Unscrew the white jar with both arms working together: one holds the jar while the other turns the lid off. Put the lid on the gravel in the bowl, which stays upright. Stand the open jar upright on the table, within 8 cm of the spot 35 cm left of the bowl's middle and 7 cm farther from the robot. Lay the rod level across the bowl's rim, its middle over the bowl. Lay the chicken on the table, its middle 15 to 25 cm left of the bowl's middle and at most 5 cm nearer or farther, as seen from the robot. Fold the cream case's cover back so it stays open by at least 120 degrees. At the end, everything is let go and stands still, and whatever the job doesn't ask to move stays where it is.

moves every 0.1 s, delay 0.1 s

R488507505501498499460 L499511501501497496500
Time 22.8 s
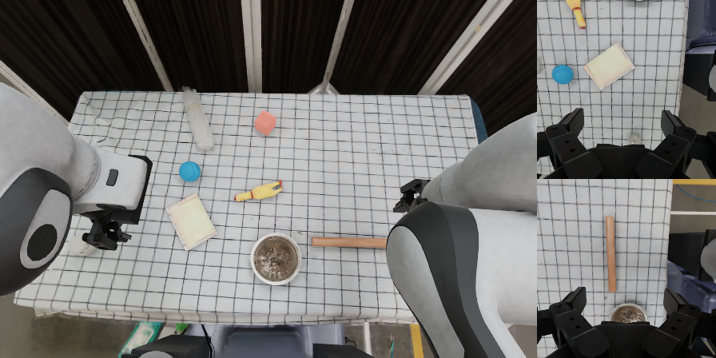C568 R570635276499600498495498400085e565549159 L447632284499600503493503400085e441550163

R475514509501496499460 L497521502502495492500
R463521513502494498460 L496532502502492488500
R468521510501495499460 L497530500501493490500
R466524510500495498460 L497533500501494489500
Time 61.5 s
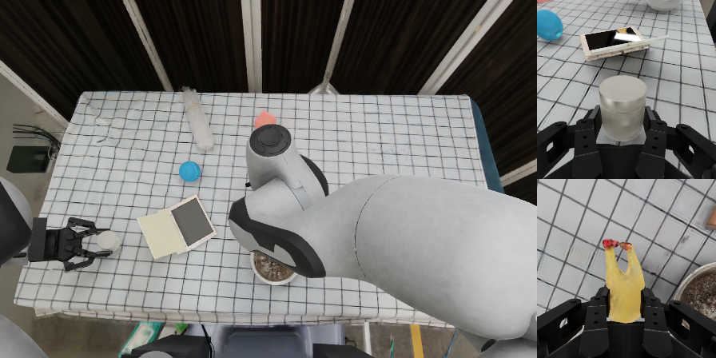C568 R509690307500600500538500407029e556552232 L403699282578560516519501402045e425566255

R477495465500499501490
R473496461499498501490
R481496467
R479496466499498500490
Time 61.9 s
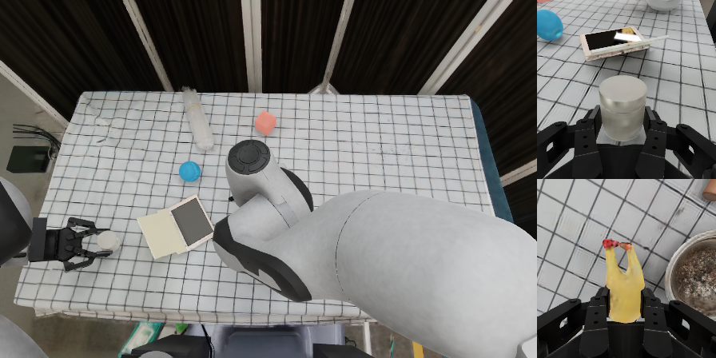C568 R500690300500600500540500408029e554551230 L403699282578560516519501402045e425566255

R478496465
R474496462500498500490
R481496469
R481496468
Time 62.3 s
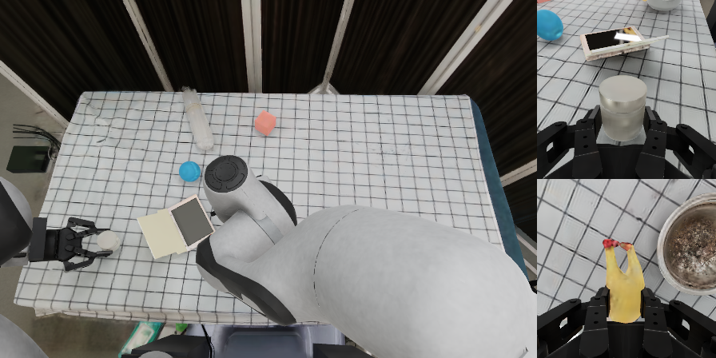C568 R491690292500600500543500410029e551550228 L403699282578560516519501402045e425566255

R480497467500498500490
R476497463
R483497470500498500490
R482498470500498500490
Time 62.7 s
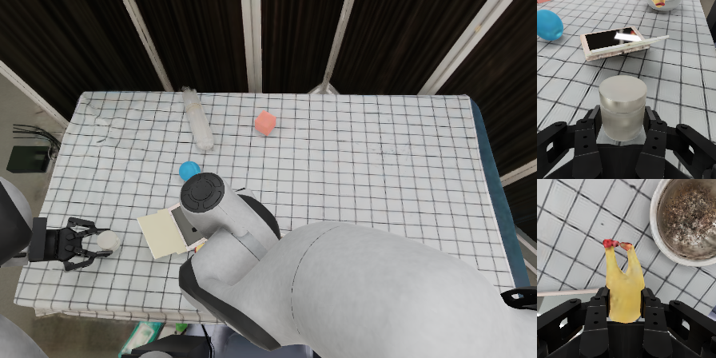C568 R483689284499600499544500410029e549550226 L403699282578560516519501402045e425566255

R481499469501497500490
R476500465501497500490
R483501472
R488514477
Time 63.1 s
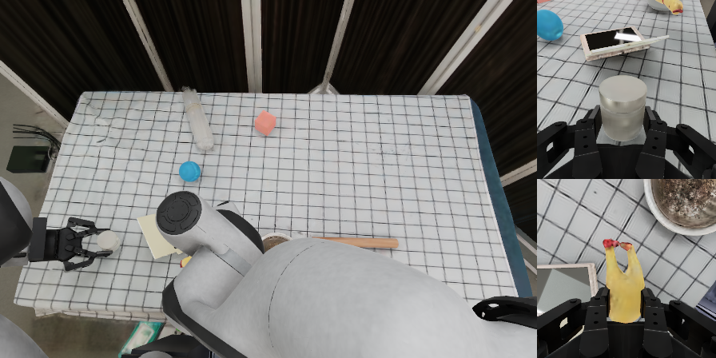C568 R475689276499600500547500412029e547550225 L403699282578560516519501402045e425566255

R493525483
R496533486
R498529489
R501527493
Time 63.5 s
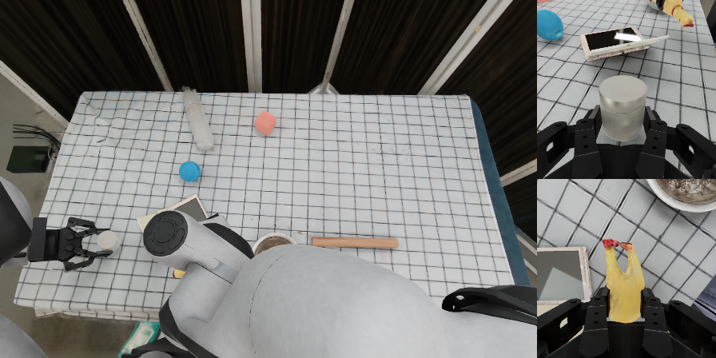C568 R471694271499600501548501412029e544552226 L403699282578560516519501402045e425566255

R502523497
R502520499
R501518499
R500515499
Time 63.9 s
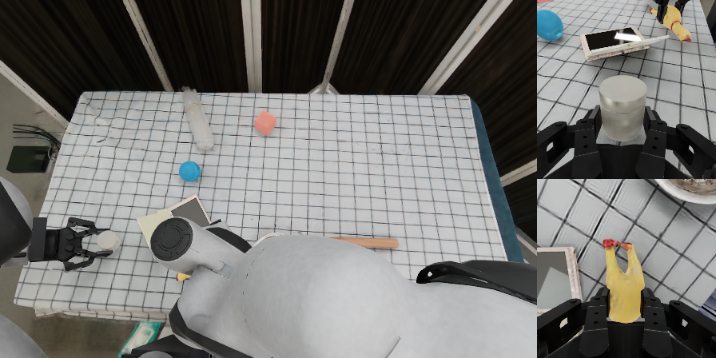C568 R471700270499600500548501412029e541555231 L403699282578560516519501402045e425566255

R499513499
R499512500
R499512500
R499512500
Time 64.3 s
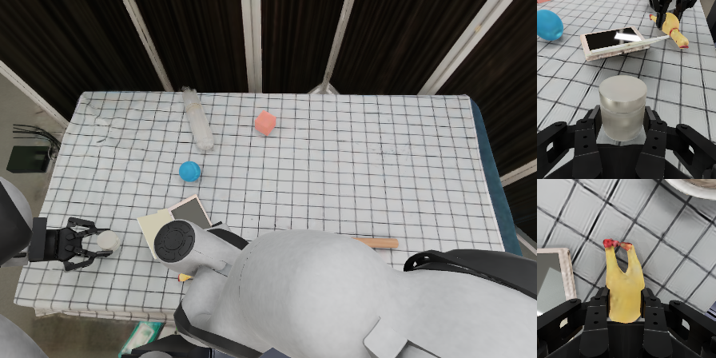C568 R471704270499600500548501412029e540557233 L403699282578560516519501402045e425566255

R499509500
R500506500
R500504500
R500502500
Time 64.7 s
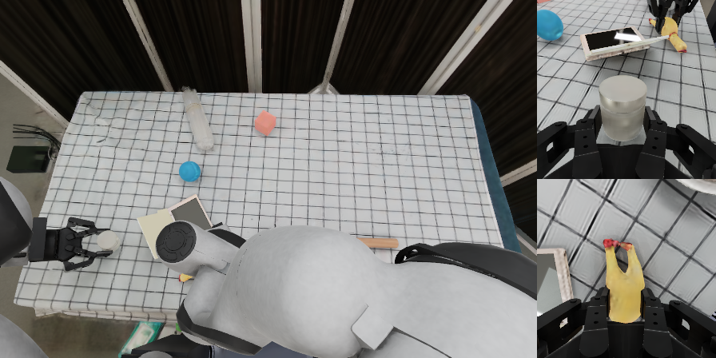C568 R471706270499600500548500412029e539558234 L403699282578560516519501402045e425566255

hold
hold
hold
hold
hold
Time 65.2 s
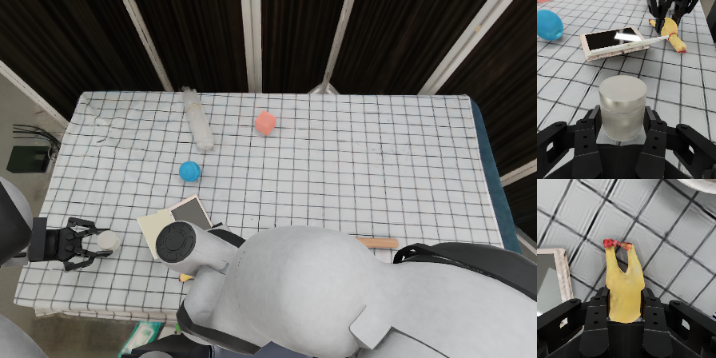C568 R471706270499600500548500412029e539558234 L403699282578560516519501402045e425566255

hold
hold
R500500499500499500532
R500500499500499500532
R500500500500499500532
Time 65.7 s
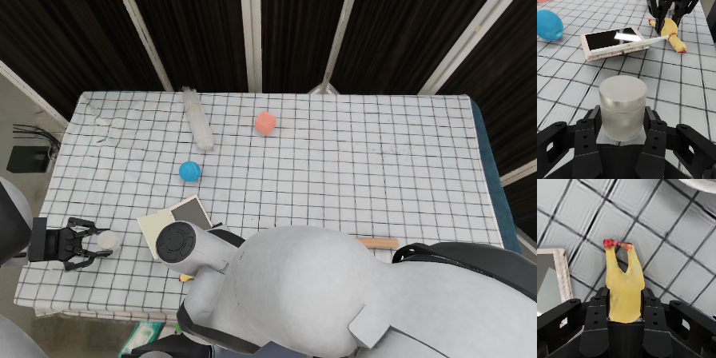C568 R471707270499600500548500412034e538558235 L403699282578560516519501402045e425566255

R500500500500500500524
R500500500500500500515
R500500500500500500506
hold
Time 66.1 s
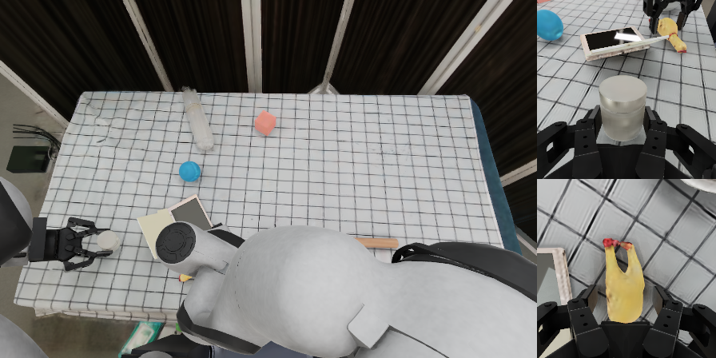C568 R471707270499600500548500412062e538558235 L403699282578560516519501402045e425566255

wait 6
R500479500498507501500
R500459500497515503500
R499440500496521504500
R502427500496524504500
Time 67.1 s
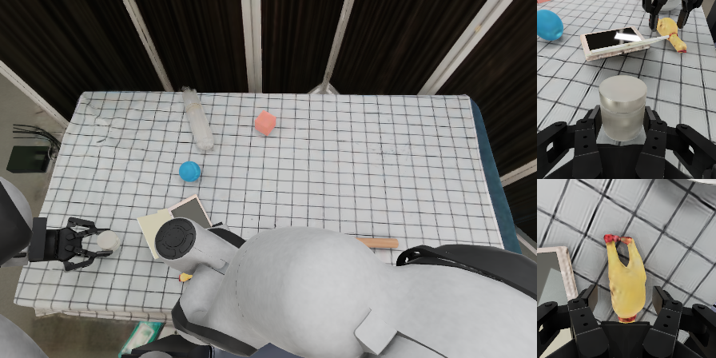C568 R469703270496600498540500408061e540557233 L403699282578560516519501402045e425566255

R493430501495524503514
R483438501495524503514
R472459501495522503510
R463477502494521503500
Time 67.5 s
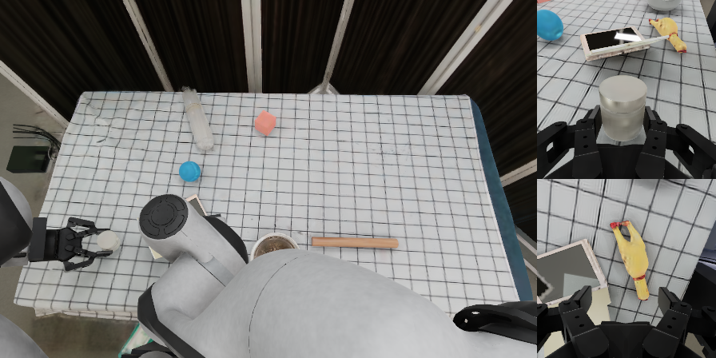C568 R463684273490599497516499401074e545550223 L403699282578560516519501402045e425566255

R463491502493518503500
R458499502492518503500
R455502503492519503500
R456503504492518503500
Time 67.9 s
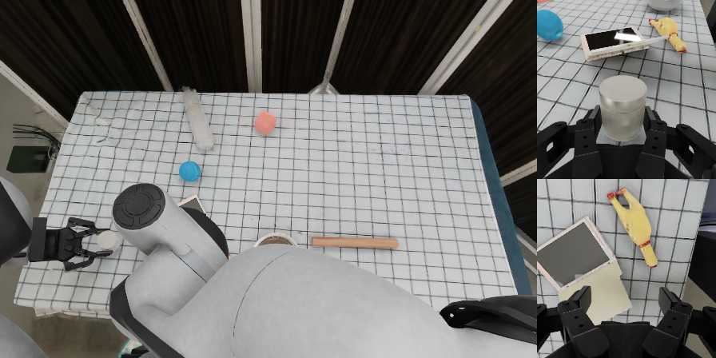C568 R452679275485599497497497400075e543551225 L403699282578560516519501402045e425566255

R454502506493517503500
R453500508493518503500
R455499508494517502500
R454499508494517502500
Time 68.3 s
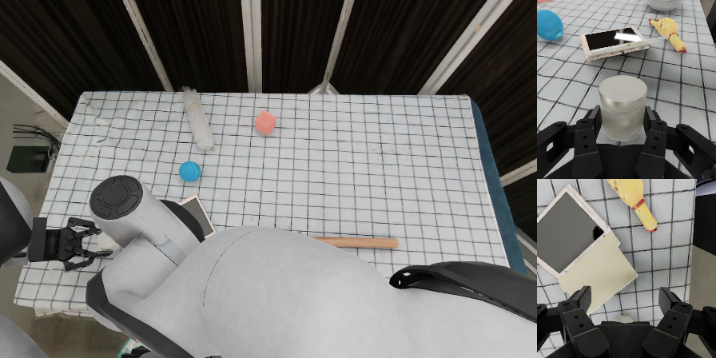C568 R439679277479598496480491402075e537556230 L403699282578560516519501402045e425566255

R453499509494517502500
R455499508494516502500
R454499509494517503500
R453499510494517503500
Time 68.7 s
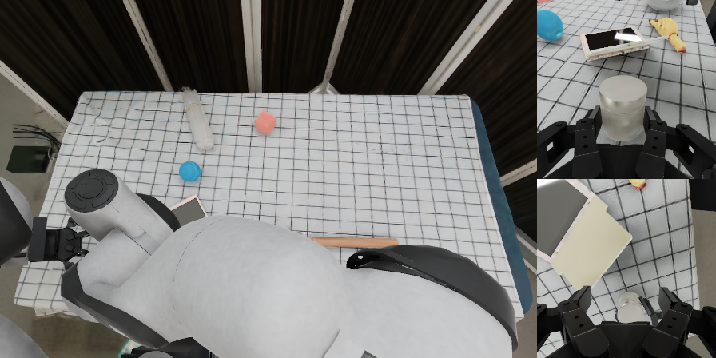C568 R426679279475597496463487408075e531562234 L403699282578560516519501402045e425566255

R455499510495517503500
R459507508496513502500
R465514505496509501500
R471517504497506500500
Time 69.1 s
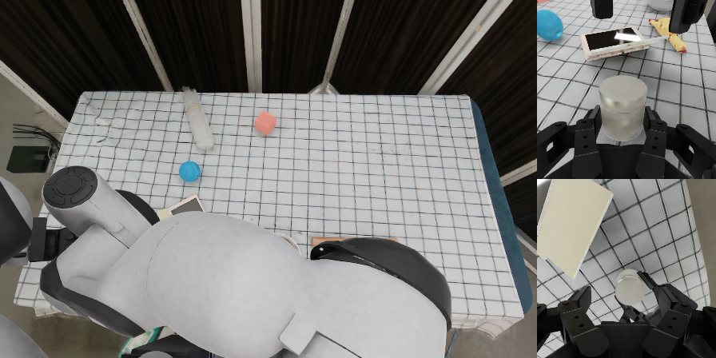C568 R414680282471596497450483415075e525567236 L403699282578560516519501402045e425566255

R479514504498504500500
R485512504
R489509503
R491507503
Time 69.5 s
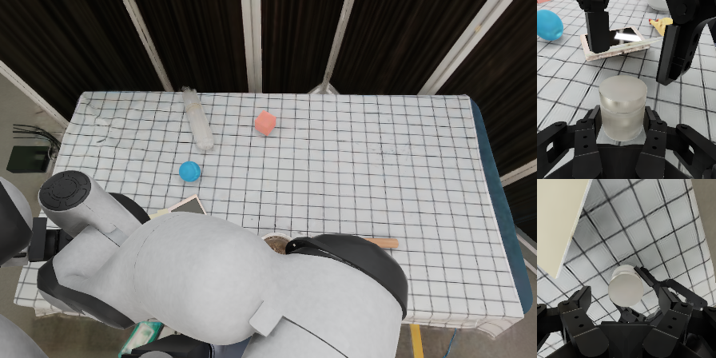C568 R409686282472596496447481417075e520573238 L403699282578560516519501402045e425566255

R491506502
R491505502
R491505502
R491505502
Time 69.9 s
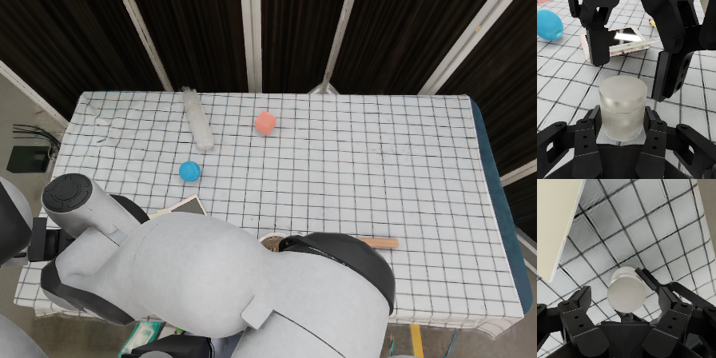C568 R408689282472596496447481417075e518575239 L403699282578560516519501402045e425566255

R492504502
R493501502
R494498502
R494496502
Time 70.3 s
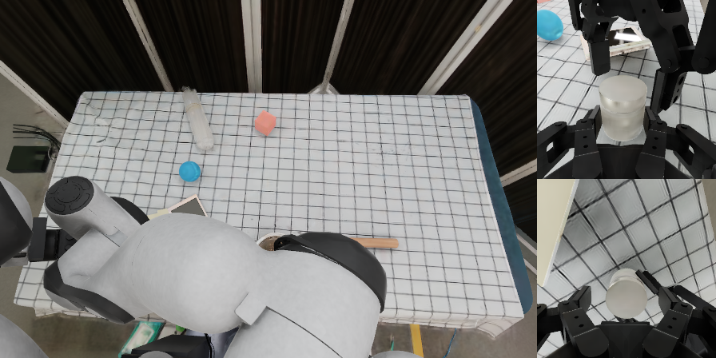C568 R407692282472596496447481417075e517577239 L403699282578560516519501402045e425566255

R495495502
R496495502
R497497501
hold
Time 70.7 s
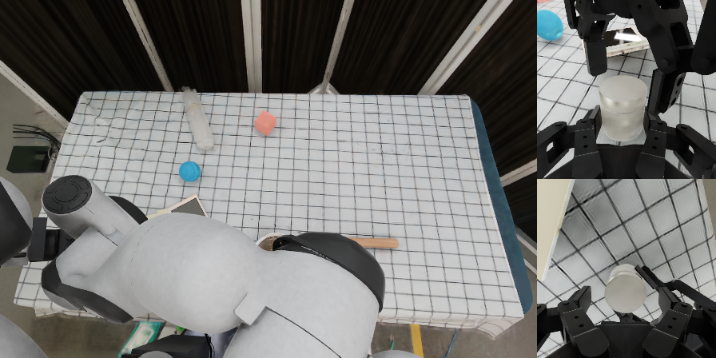C568 R406691283471596497447481418075e517577239 L403699282578560516519501402045e425566255

hold
hold
hold
hold
hold
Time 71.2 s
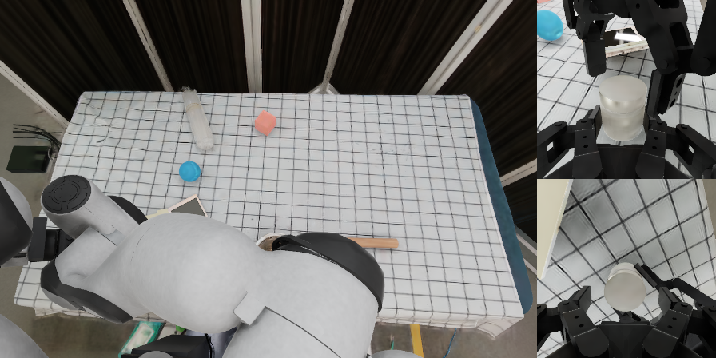C568 R405691283471596497446481418075e517577239 L403699282578560516519501402045e425566255

hold
R501500499499500500460
R501500499499500500460
R501500499499500500460
R501500499499500500460
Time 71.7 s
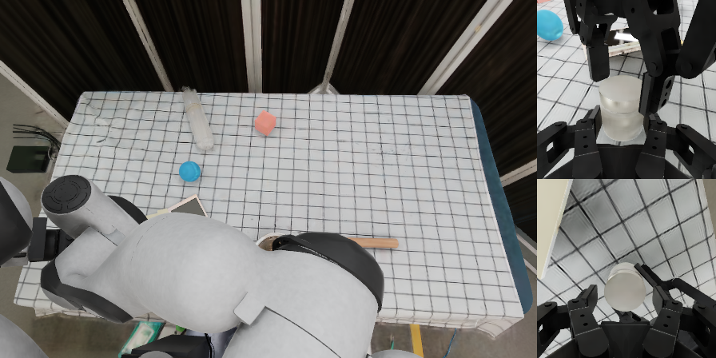C568 R405691283471596497446481418057e517577239 L403699282578560516519501402045e425566255

R501500499499500500460
R501499499499500500460
R501499500499500500460
R501499500499500500460
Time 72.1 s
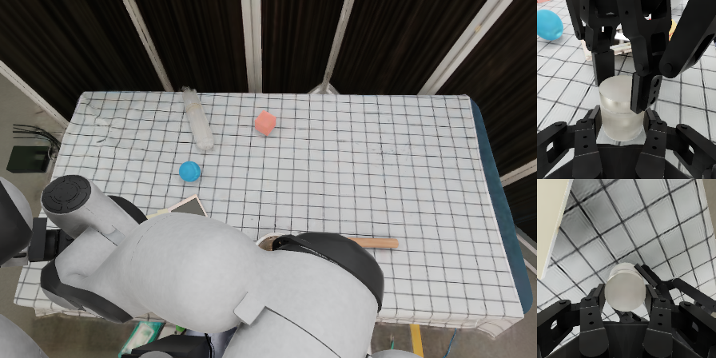C568 R405691283471596497446481418043e517577239 L403699282578560516519501402045e425566255

R501499499
R500499499
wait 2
R500499499507477501490
R500499499514454502490
R500500500520435503490
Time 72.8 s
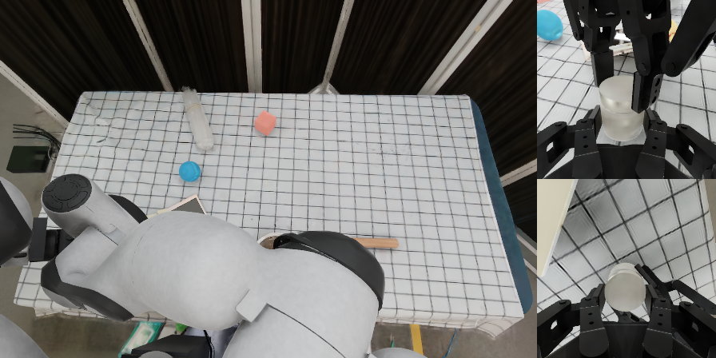C568 R406691283471596496455483412043e517578240 L404699282578560516519501402045e425566255

R500500500522427503490
R500500501523423504490
R500500501524422504490
R502495502520437503490
